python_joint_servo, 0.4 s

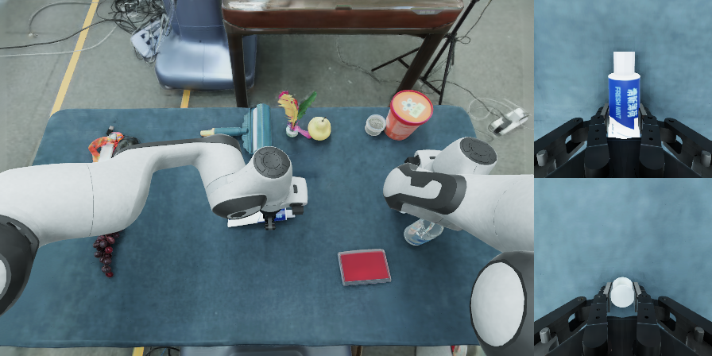R joints -15 28 -5 -126 5 154 -67, 518 -435 22, 0 0 -100, -2 -100 0, 25. L joints 29 59 -62 -114 69 125 -27, 503 -39 21, 1 1 -100, -100 -2 -1, 33. Camera 239 -27 856, 41 -1 -91, -2 -100 0
right.servo_j([-0.258, 0.491, -0.082, -2.203, 0.090, 2.692, -1.174])
right.gripper.move(0.025)
left.servo_j([0.503, 1.030, -1.075, -1.996, 1.201, 2.189, -0.467])
left.gripper.move(0.033)

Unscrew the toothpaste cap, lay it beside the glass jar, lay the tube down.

right.servo_j([-0.257, 0.488, -0.080, -2.210, 0.090, 2.690, -1.172])
right.gripper.move(0.046)
left.servo_j([0.508, 1.026, -1.077, -2.001, 1.200, 2.189, -0.466])
left.gripper.move(0.060)
